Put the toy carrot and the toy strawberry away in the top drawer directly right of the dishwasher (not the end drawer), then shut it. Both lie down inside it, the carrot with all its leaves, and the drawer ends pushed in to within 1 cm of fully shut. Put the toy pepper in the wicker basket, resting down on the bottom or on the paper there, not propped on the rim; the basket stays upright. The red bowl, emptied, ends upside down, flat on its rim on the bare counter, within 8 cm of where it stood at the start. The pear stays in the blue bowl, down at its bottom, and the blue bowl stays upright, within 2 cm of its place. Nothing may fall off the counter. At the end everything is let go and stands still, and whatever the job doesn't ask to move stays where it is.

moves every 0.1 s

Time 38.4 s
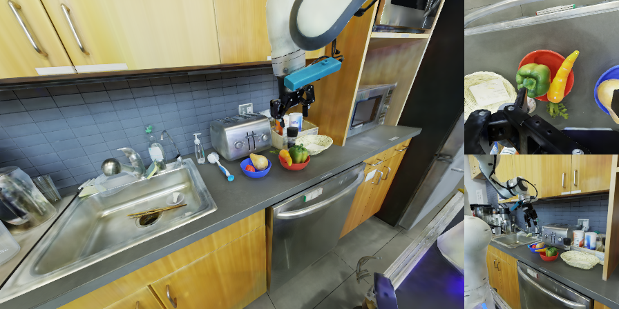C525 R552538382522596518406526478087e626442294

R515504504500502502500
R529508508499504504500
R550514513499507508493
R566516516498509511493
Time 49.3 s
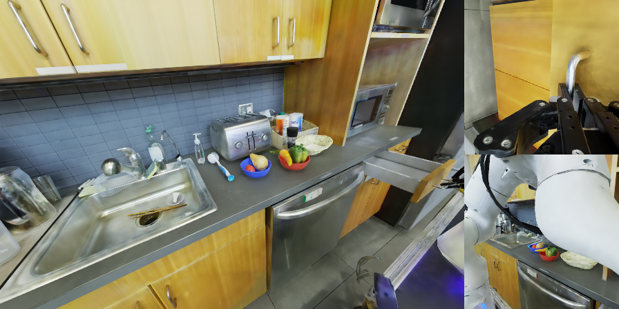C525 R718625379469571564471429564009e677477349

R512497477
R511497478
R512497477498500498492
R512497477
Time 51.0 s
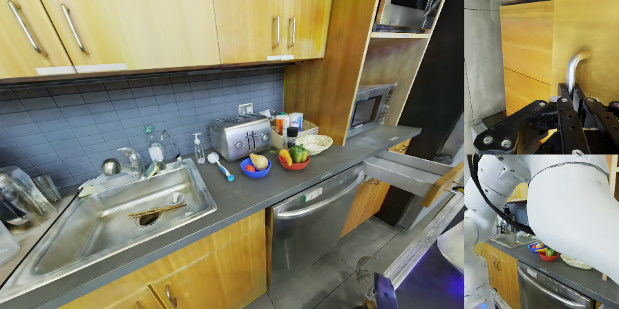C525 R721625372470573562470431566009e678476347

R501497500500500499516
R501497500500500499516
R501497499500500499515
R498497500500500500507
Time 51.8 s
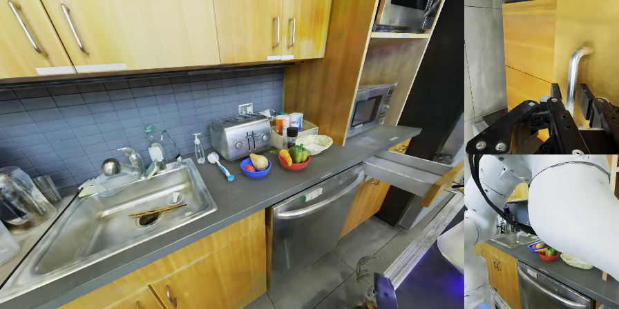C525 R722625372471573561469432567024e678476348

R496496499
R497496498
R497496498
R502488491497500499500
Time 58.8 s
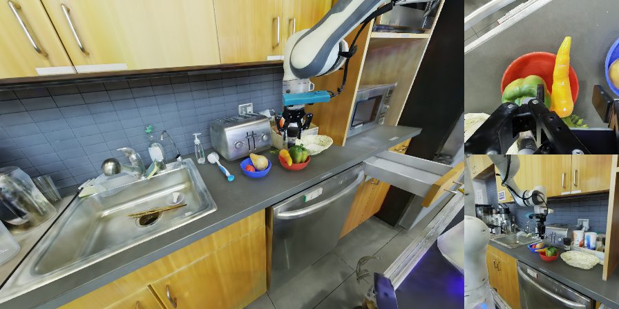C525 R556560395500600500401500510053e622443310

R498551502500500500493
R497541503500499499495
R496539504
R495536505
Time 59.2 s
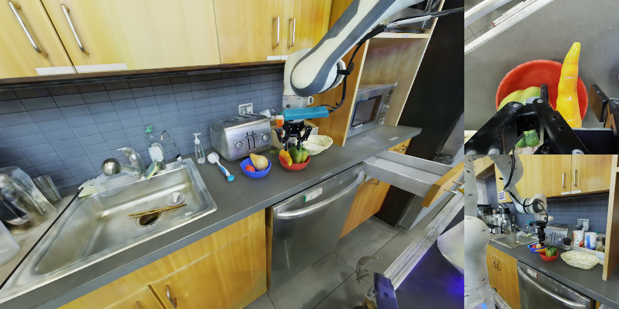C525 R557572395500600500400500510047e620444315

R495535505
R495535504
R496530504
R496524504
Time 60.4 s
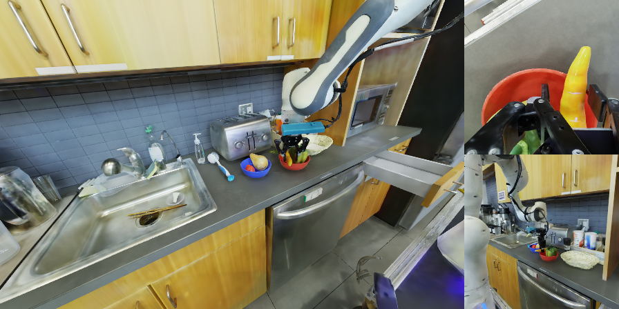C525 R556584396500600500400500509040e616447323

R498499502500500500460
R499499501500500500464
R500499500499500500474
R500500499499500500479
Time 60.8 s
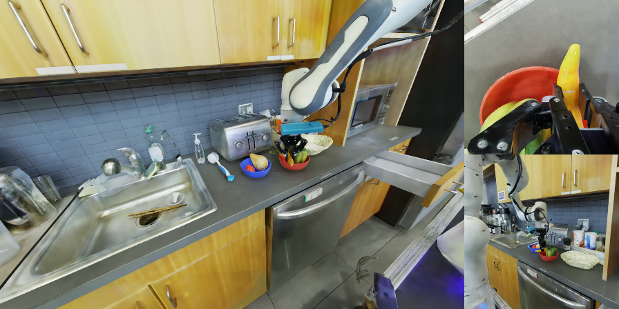C525 R555584396500600500400500509021e616447324

R500500499499500500480
R501500499499500500480
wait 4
R500490498
R500481497
R499465495
R499452492
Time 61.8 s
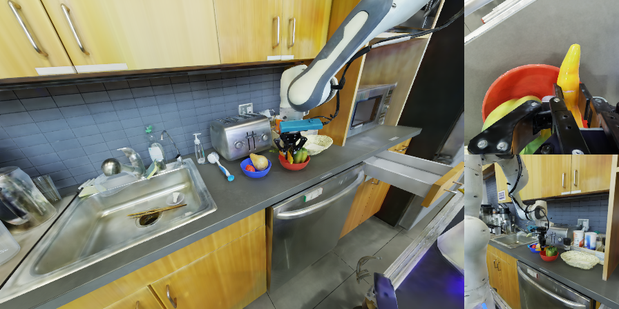C525 R555580396501600499401501510021e617447322

R499441487
R500436484
R501442483
R501449483
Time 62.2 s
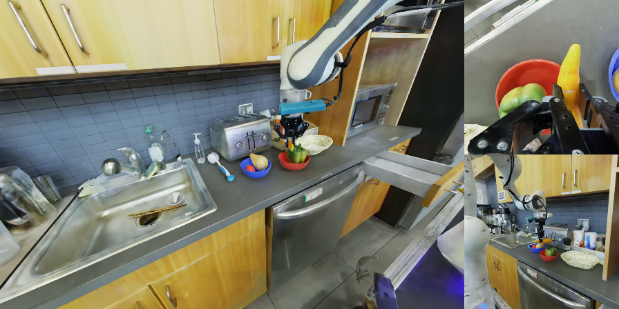C525 R554564394501600499401501511021e621444312

R501467486
R501481489
R500492492
R500497493
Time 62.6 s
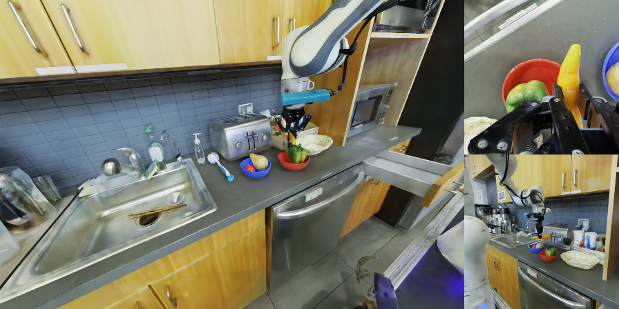C525 R555557392501600500401501511021e623443307

R500499494
R500499494
R500499495
R501499495
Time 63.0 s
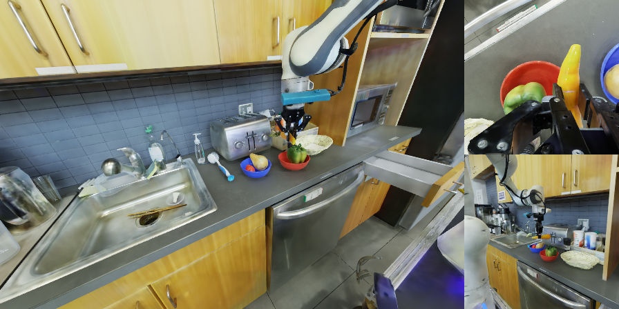C525 R554558392500600499400501510021e623443307

R502498496
R502498498
R502499499
hold
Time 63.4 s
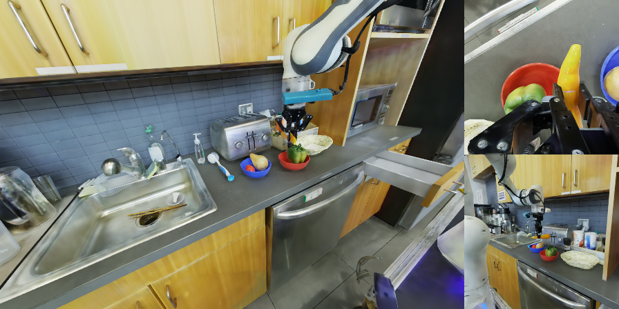C525 R555557390500600499400500509021e623442306

hold
hold
R499501502
R499501502
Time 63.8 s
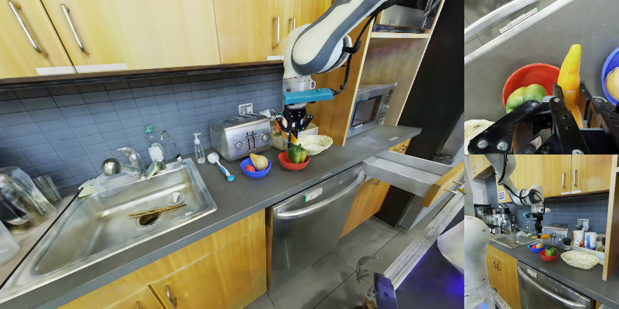C525 R555557390500600500400500509021e624442305

R498501502
R498501502
R498501502
R498501502
R498501502
R499501502
R499501501
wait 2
R512495494499501500490
R525488487497502500490
R544479477495503500490
R559470468493503500490
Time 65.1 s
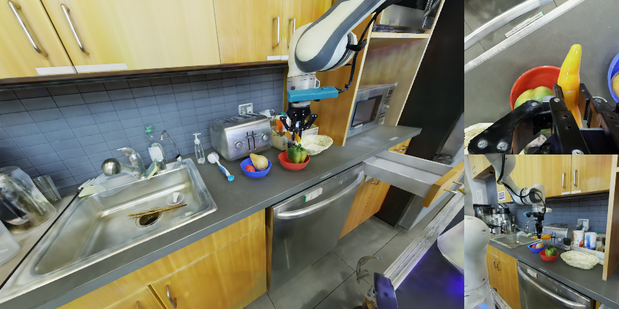C525 R560555389499600496401500511020e626442302

R569464462493503500490
R573462458493504501490
R577466459493504501490
R578471460493504501490
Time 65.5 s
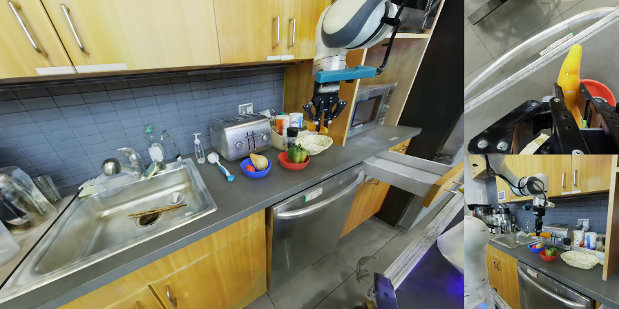C525 R580546380498599488401500515020e634442288

R580479465493504500490
R581485469492504500490
R583494476495504499490
R586500483499503498490
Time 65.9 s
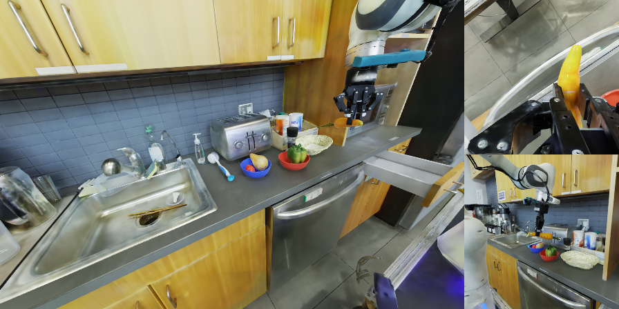C525 R602542374495598481402498519020e640445276

R587508489502502497490
R586513492504502496490
R583519497504502496490
R580525504505501496490
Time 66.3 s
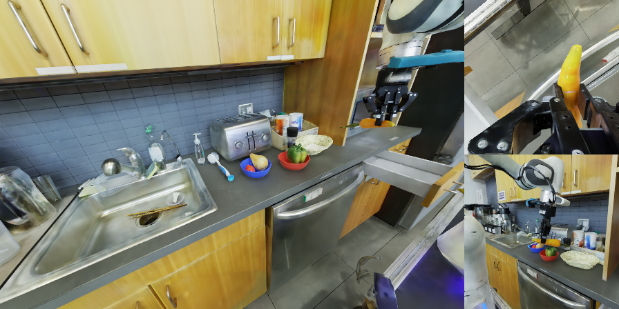C525 R626546373494598483402498521020e642447270

R578529509505501496490
R577532512505501495490
R577534514504501495490
R577536516503501495490
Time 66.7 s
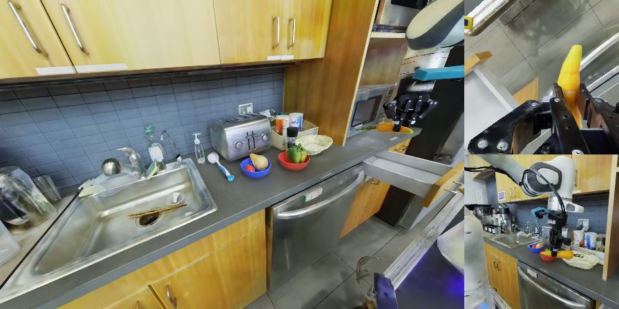C525 R647554377495599490403497522020e641447272

R577536517503501495490
R578536517502501495490
R579536517502501495490
R580534519501501495490
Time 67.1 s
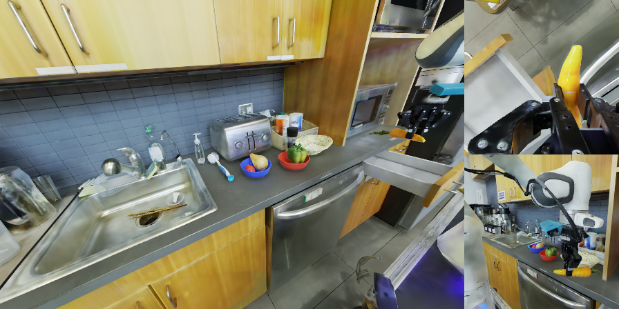C525 R667565382495600496403496524020e642444284

R581534520501501495490
R582534521500501495490
R579536521500501496490
R576538521501501497490
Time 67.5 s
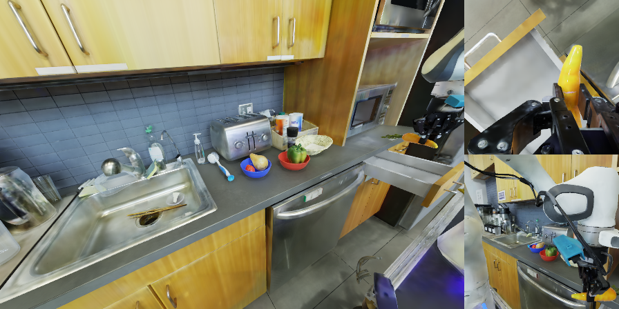C525 R688575387497600500403497526020e644443301

R566543519500500497490
R556547516499500496490
R542552513498500497490
R531555510498499497490
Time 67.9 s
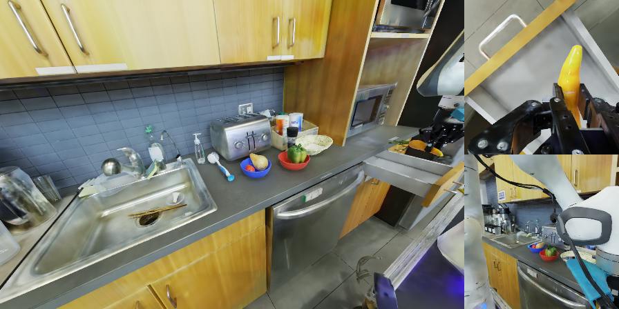C525 R702588390498600502404498527020e645446322

R521558507497499498490
R513559506498499498490
R508559506
R506559506
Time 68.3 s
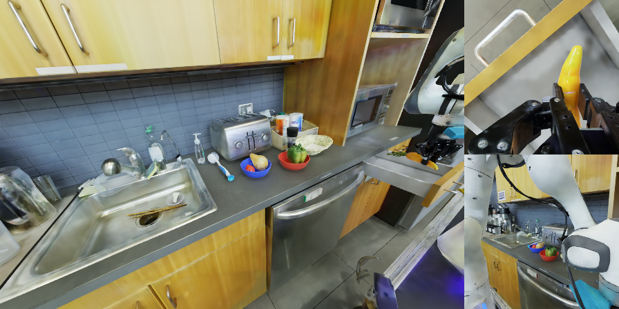C525 R705604391500600501404500527020e646454339

R505555506
R505550506
R505541507
R504534508
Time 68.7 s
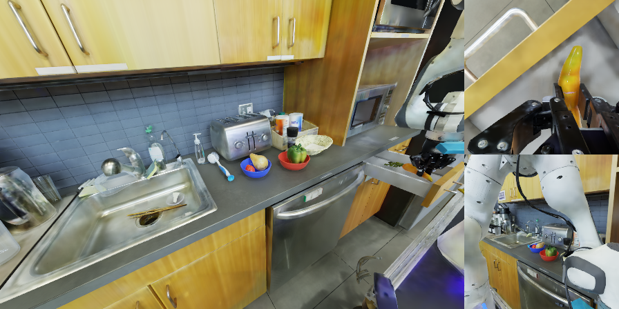C525 R706618390501600499404501526020e650461349

R503521508
R502512509
R501505509
R500502509
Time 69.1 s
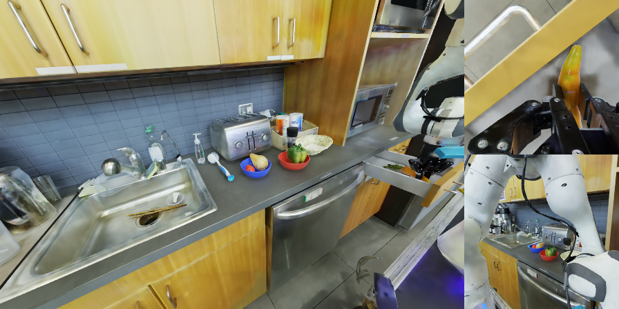C525 R707622390501600499403501526020e652464352

R499502508
R499502507
R500502505
R500501503
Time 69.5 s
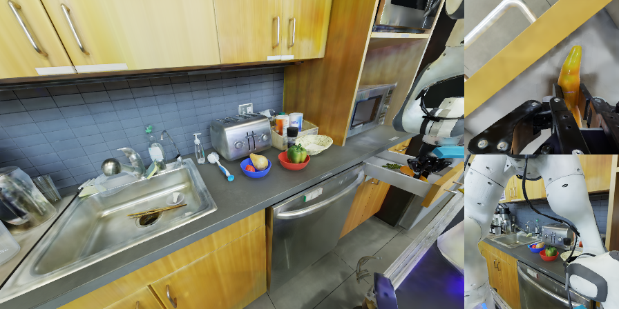C525 R706622392500600500404500526020e653465352

hold
hold
hold
hold
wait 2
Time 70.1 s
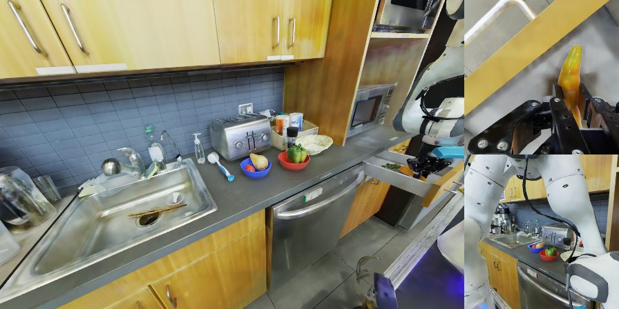C525 R706622392500600500403500526020e653465352

R500499500499500500526
R500499500499500500526
R500499500499500500526
R500500499499500500518
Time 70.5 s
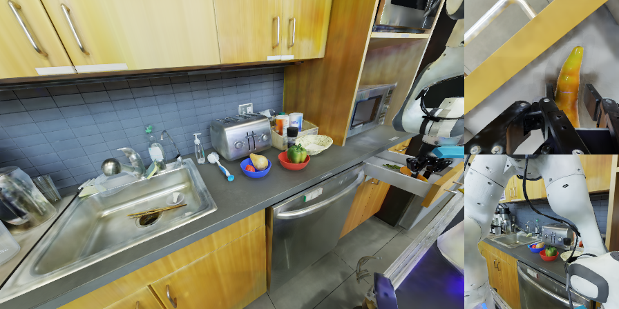C525 R706622392500600500403500526041e653465352

R500500499499500500510
hold
hold
hold
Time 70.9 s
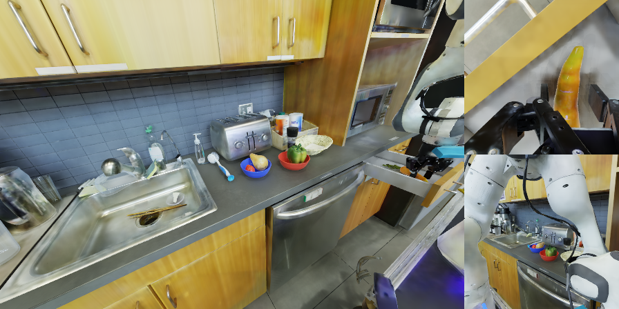C525 R707622392501600500403500526046e653465352

hold
hold
hold
hold
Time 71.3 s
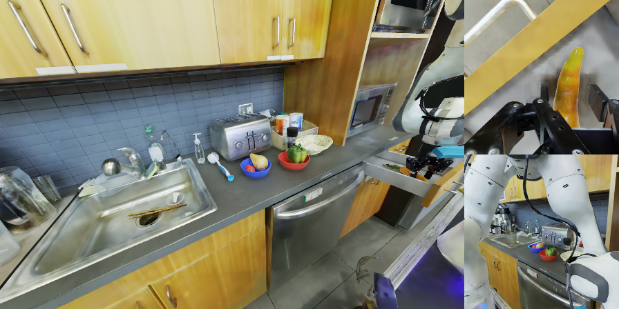C525 R706622392500600500403500526046e653465352

hold
R500487500
R500474500
R498452501
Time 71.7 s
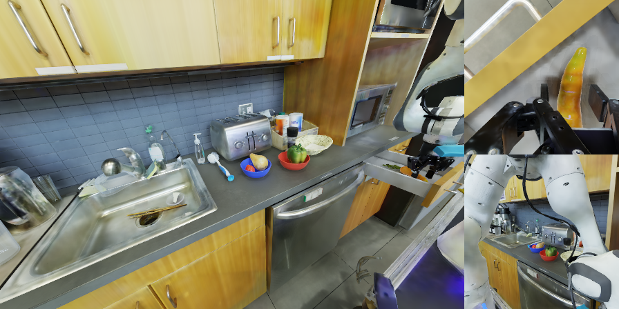C525 R708620392501600498403502526046e652464351

R495434502
R476428503503502502500
R455430502504504502500
R433444501505505503508
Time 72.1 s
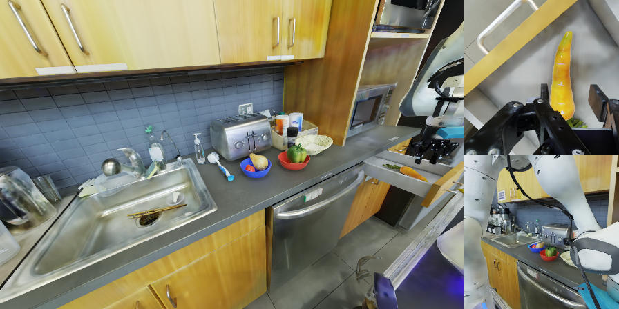C525 R705602395502600498404503527047e646454340

R419457501505506503508
R414467500505507503511
R414471500505507503500
R417472500505507503508
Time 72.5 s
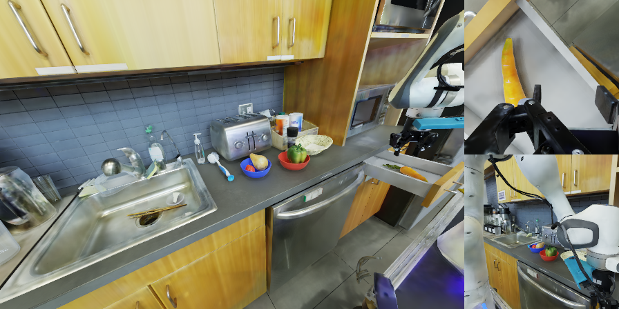C525 R683593398502600500406502533060e640447326

R419471501505507503500
R419471502505507503508
R419471503505507503500
R419471503505507502508
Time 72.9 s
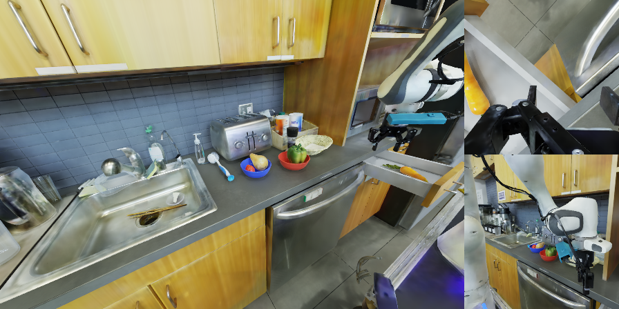C525 R660586401501600503408500540068e639443315

R421472502505506502500
R422472502505506502508
R424473501504506502505
R425473501504507501508
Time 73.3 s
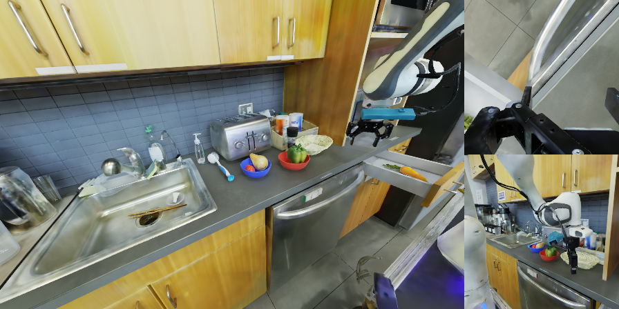C525 R637579404501600507411498546077e637442308

R427473501503507501500
R427473502503507501508
R428472504503507501505
R433473505501511501505
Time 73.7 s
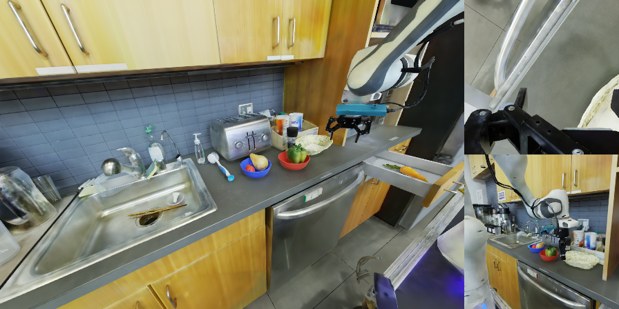C525 R615572406501600509415496552086e634442304

R437474505500515501500
R441476504498520502500
R443478504496524502500
R443480504495526503500
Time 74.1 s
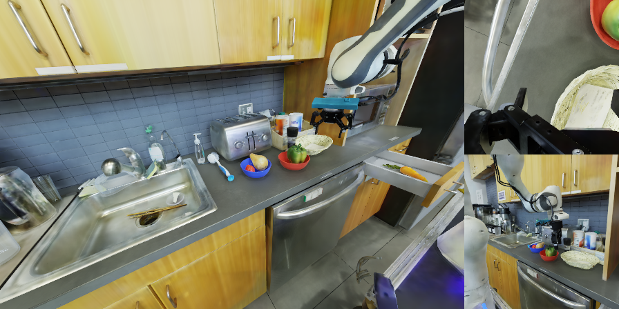C525 R598565407503600508427496568086e632442304

R442482505495526503500
R443484506494525504500
R444486505494525504500
R451488504494521504500
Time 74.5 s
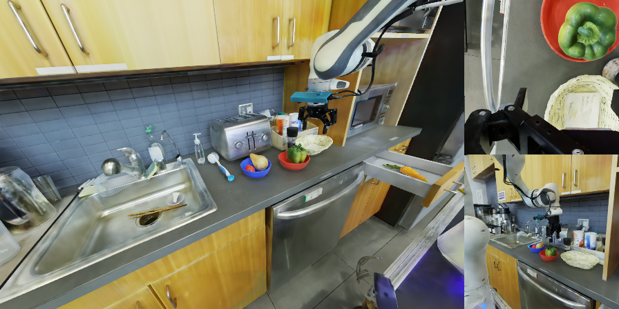C525 R585560408503600505444498583086e628442307

R456490503495518503500
R469494502496512503500
R479498500497507503500
R487500499497503503500
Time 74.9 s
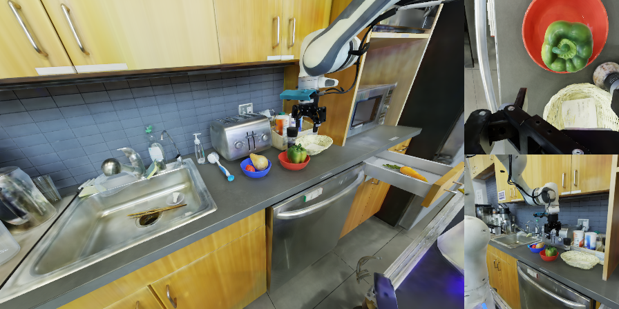C525 R577557410503600502457499590086e626443311

R490500497498502503500
R490499497498501503500
R491499496498501503500
R492499497
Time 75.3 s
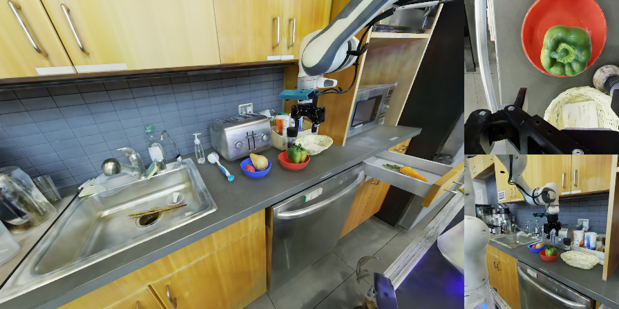C525 R575557409501600501458500591086e625443312

R495500498
hold
hold
R502500501
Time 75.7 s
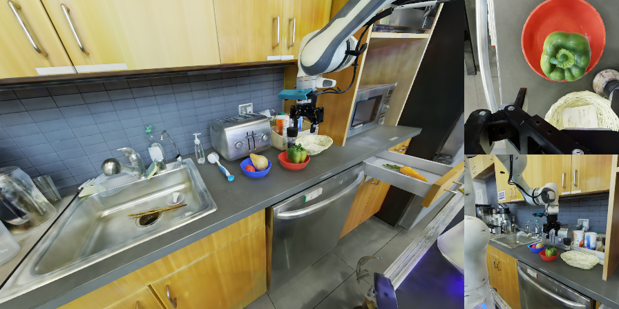C525 R574557409500600500459500591086e625443312

R502500501
hold
hold
hold
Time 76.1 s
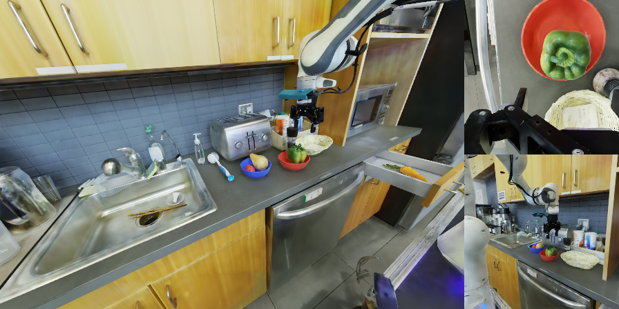C525 R574557409500600500459500591086e625443312

hold
R495505500500504500500
R490509499500509500500
R486515500500514500500
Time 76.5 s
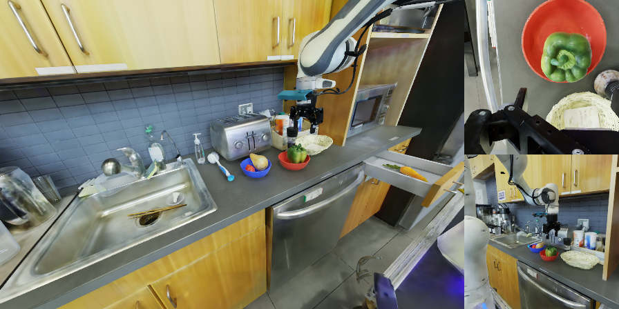C525 R573558408500600499461501592086e625443313

R484519501501518500500
R485526503501515500500
R486532504502512500500
R490537504502508500500
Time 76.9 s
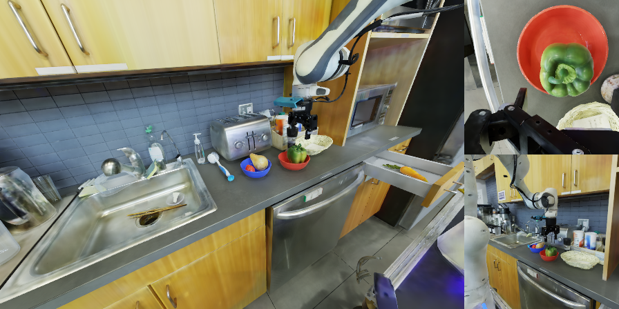C525 R569565408500600498472502596086e622444317

R494541504502506500500
R497543503503504500500
R499543501503503500500
R500538500503503499500
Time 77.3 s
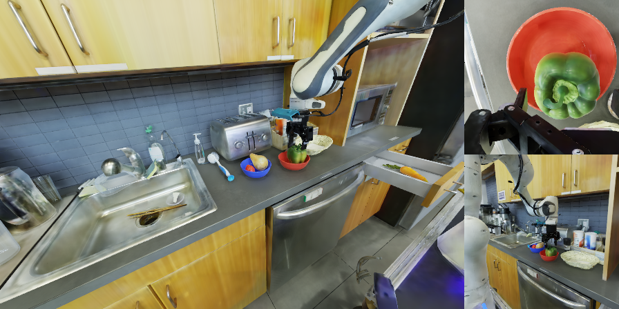C525 R568577409499600497474503597086e619447324

R501533500503503499500
R501525501504502499500
R502519501504502499500
R503512500504502499500
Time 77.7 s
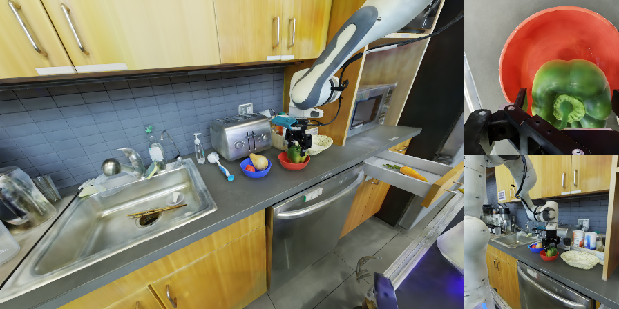C525 R568584409499600496475503597086e617449329

R503506500504502498500
R503503500504502498500
R503501500504502498500
R503501500504502499500
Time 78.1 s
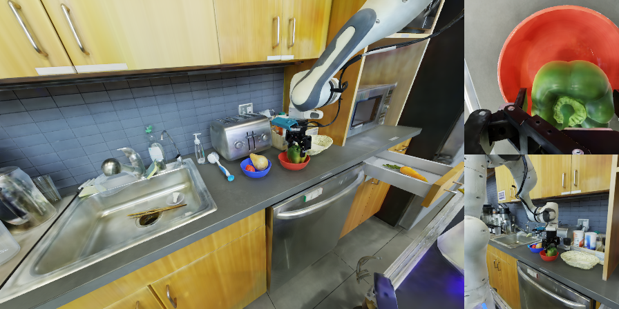C525 R568585409499600497475503597086e617449329

R503501500504501499500
R503501499503501499460
R502500498502501499460
R501499498501501499460
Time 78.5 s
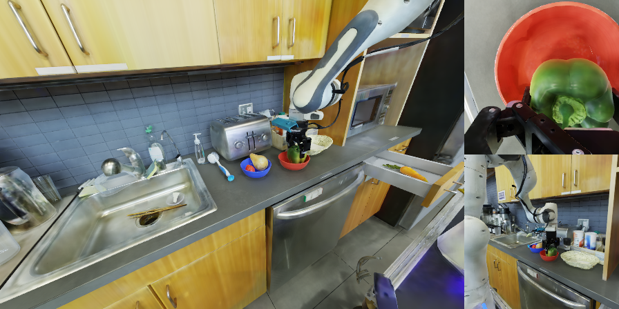C525 R568586409500600499476501597075e617449329

R501498498501500500460
R501499498500500500460
R502499498500500500460
R501499499500500500460
